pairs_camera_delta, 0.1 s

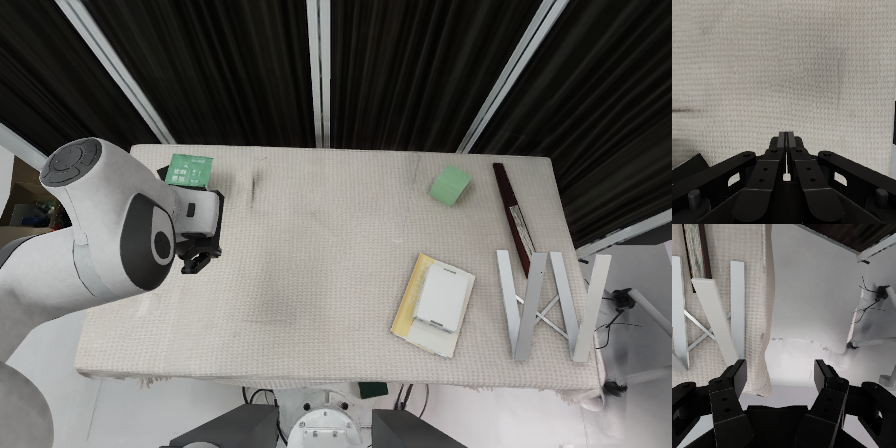R 660 107 626, -2 35 94, 100 -4 4, 60. L -235 50 681, 14 36 92, 0 93 -36, 1. Camera 863, 2 -36 -93

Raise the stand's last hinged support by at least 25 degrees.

R: position x=+10 y=-13 z=+6 rotation rx=-1.3 ry=+0.6 rz=+2.9 grip=-1 | L: position x=+0 y=+0 z=+0 grip=-1
